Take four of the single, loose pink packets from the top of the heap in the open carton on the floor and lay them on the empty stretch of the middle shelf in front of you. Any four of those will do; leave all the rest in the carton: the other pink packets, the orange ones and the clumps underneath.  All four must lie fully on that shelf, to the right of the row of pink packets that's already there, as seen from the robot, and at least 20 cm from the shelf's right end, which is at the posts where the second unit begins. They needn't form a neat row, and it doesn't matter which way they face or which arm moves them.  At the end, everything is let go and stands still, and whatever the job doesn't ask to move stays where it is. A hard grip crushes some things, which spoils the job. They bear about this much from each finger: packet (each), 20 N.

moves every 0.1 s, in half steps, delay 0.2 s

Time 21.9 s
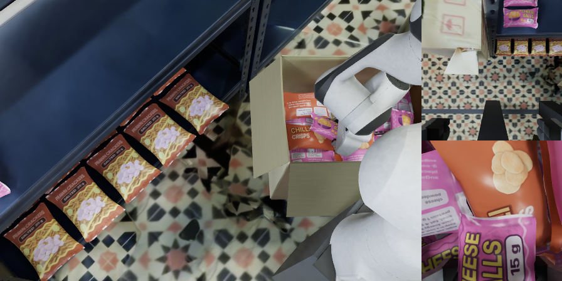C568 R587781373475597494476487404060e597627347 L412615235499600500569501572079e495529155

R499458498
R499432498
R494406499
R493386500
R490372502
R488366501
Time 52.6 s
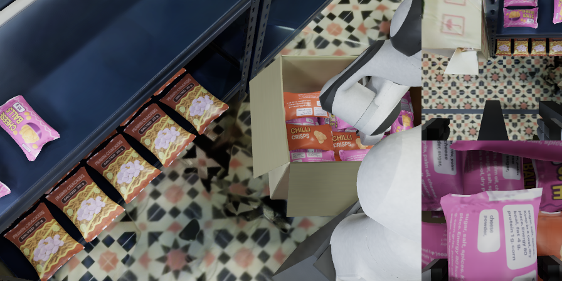C568 R604781384499600506501506400078e592631347 L412615235499600500569501572079e495529155

R501500502502498499495
R500500500502500499495
R500500500502500499495
R500500500502500499495
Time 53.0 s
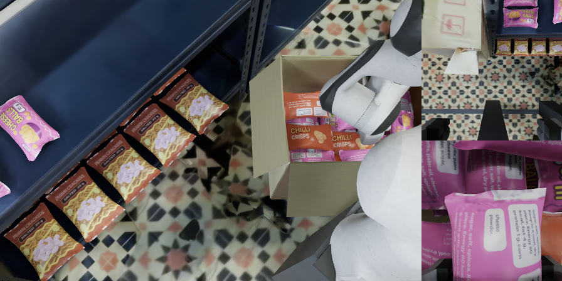C568 R604781385499600506502506400069e592631347 L412615235499600500569501572079e495529155

R500500500500500500495
R500500500500500500495
R500500500500500500495
R500492500500502500495
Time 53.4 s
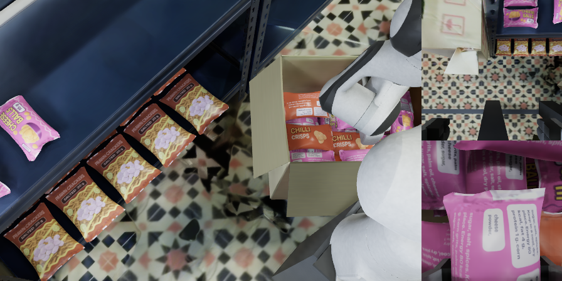C568 R604781385500600506502506400061e592631347 L412615235499600500569501572079e495529155

R500486500500502500495
R497464495500502500495
R490442490498500501509
R486420483
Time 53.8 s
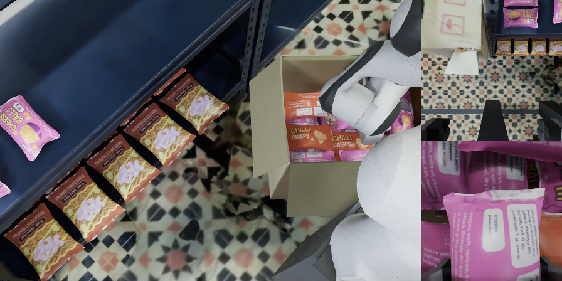C568 R605781385500600507502507400061e592630347 L412615235499600500569501572079e495529155

R482402478
R482390474
R482386471494500502500
R485408471494500502500
